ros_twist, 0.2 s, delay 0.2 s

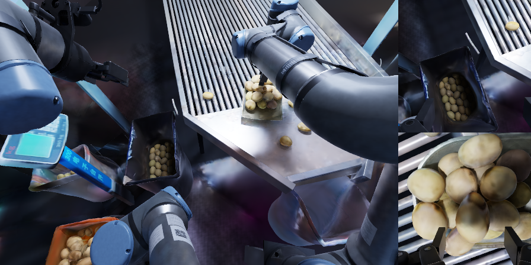R 708 -132 138, 0 0 -100, -100 4 0, 61. L 370 306 418, 46 -2 -89, -1 -100 2, 87. Camera 67 -1 755, 47 14 -87, 16 -98 -7

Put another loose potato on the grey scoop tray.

right_twist: {linear: {x: -0.002, y: 0.001, z: 0.001}, angular: {x: 0.00, y: 0.00, z: 0.00}}
right_gripper: {position: 0.061}
left_twist: {linear: {x: 0.000, y: 0.000, z: 0.000}, angular: {x: 0.00, y: 0.00, z: 0.00}}
left_gripper: {position: 0.088}
